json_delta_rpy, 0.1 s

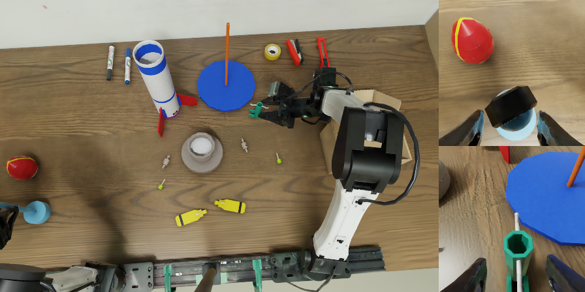R 445 -182 58, 26 83 -50, 95 -30 0, 42. L 176 487 134, 70 -8 -71, -15 -99 -3, 36. Camera 54 -25 835, 34 -2 -94, -7 -100 0

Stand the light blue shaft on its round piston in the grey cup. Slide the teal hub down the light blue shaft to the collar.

{"right": {"position": {"x": 0.4, "y": 2.8, "z": -0.9}, "grip": 0.42}, "left": {"position": {"x": 1.3, "y": -0.1, "z": -1.3}, "rotation": {"roll": -0.2, "pitch": 0.0, "yaw": 0.1}}}
